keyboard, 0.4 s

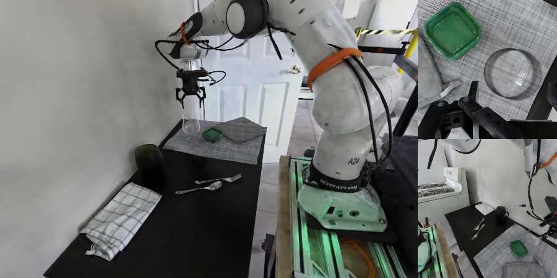R -103 415 950, 2 95 -32, -100 -1 -8, 78. Camera 556, -2 54 84, 100 4 0

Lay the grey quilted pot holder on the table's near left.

> d26 r4 w15 i2 q16 j2 x5
